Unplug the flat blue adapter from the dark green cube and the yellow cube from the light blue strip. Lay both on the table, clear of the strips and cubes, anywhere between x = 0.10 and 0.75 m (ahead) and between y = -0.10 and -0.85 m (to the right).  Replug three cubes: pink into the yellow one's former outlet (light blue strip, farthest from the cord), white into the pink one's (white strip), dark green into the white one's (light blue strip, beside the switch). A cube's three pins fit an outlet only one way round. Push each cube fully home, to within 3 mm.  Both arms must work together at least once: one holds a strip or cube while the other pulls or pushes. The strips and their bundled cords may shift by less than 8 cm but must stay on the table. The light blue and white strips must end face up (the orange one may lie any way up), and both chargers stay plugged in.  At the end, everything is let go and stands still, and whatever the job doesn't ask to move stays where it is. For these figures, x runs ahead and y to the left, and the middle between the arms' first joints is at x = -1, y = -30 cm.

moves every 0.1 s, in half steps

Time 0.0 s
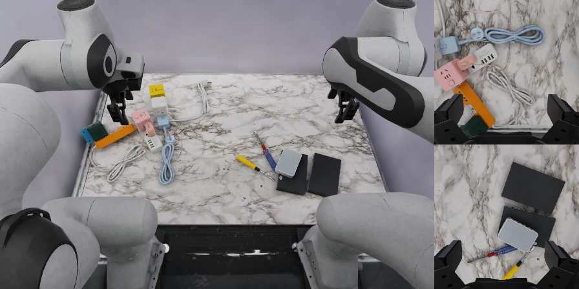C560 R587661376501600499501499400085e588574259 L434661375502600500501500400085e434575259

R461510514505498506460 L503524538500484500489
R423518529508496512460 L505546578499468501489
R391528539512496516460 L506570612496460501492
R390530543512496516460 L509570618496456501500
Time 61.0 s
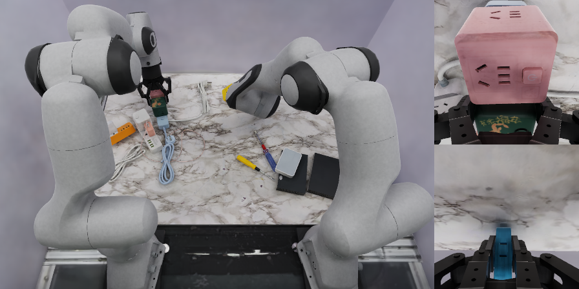C560 R546728468498575566400499498016e562610360 L440719430511589456597500523054e433599355

L499504501
L499504501
L499504501
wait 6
R500502500499500501529 L500502500499498499520
R500500500499500501529 L500500500499498499520
R500498500499500501528 L500498500500500500519
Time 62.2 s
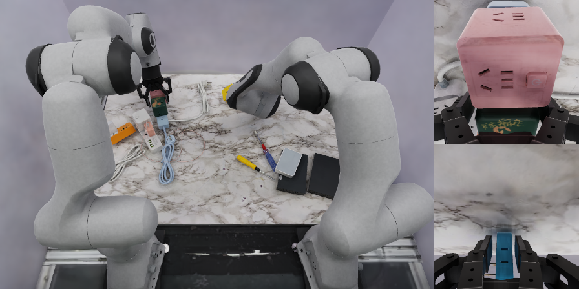C560 R546729468498576565400499498029e562609360 L440720430511589455597500524068e433599355

R500486503501500499520 L504490502500500500511
R499462482500500500512 L503450494
R501438460 L502416487
R502408449 L502390482
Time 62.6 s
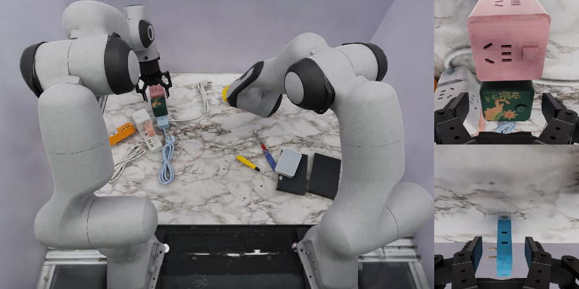C560 R546721464498576566400499498045e562603355 L440709429511589456597500524074e433596352

R502400452 L504394477
R503406465 L503426480
R502412473 L503446486
R503436483 L504474493
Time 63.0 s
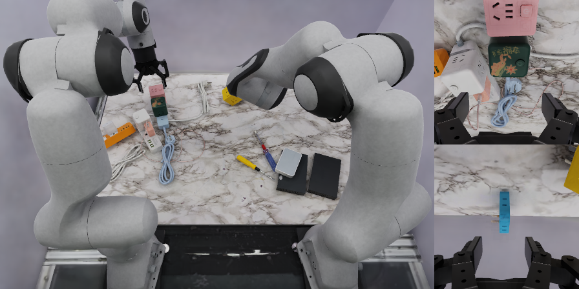C560 R546702458497576565400499498045e561589342 L440695426511589456597500524074e433589346

R500454489 L504490496
R504480493 L503498497
R502492496 L503496497
R500498497 L503494497
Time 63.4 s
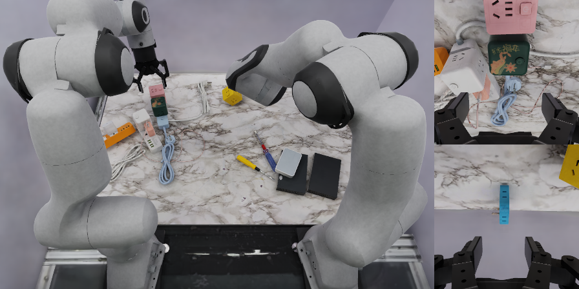C560 R546698457498576565400499498045e559586338 L440695426511589455597500524074e433589345

R500496497 L501494499
R501496499 L500496497
R501496499
R500496497
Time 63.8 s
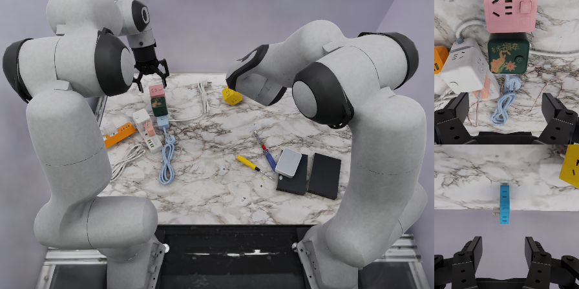C560 R546698457498576565400499498045e559586338 L441695426511589455597500524074e433589345

hold
hold
hold
hold
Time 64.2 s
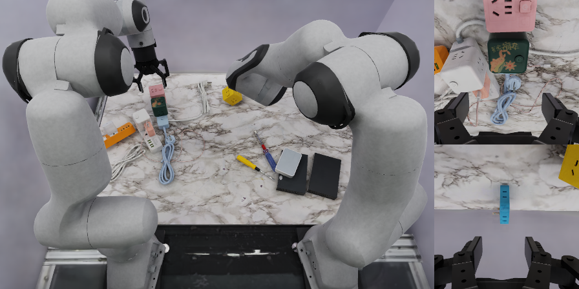C560 R546698456498576565400499498045e559586338 L441694426511589455597500524074e433589345

hold
hold
hold
hold
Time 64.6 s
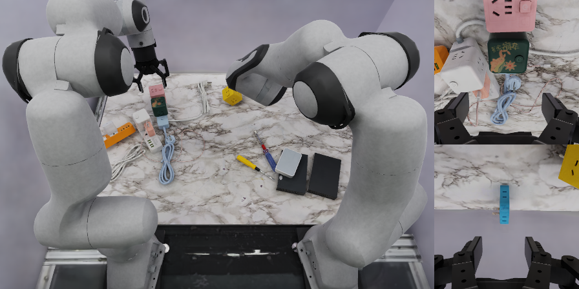C560 R546698456498576565400499498045e559586338 L441694426511589455597500524074e433589345

hold
hold
hold
hold
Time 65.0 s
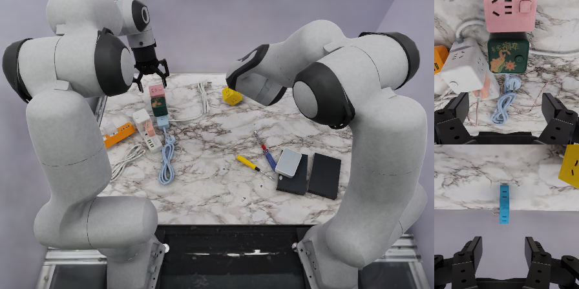C560 R546698456498576565400499498045e559586338 L441694426511589455597500524074e433589345

hold
hold
hold
hold
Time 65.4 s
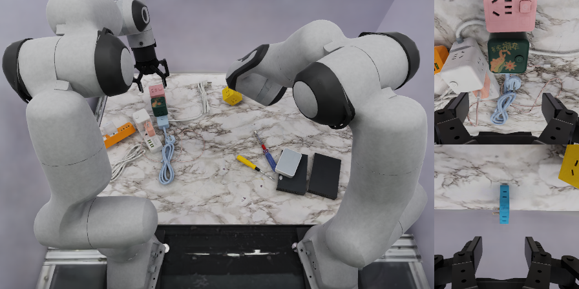C560 R546698456498576565400499498045e559586338 L441694426511589455597500524074e433589345

done
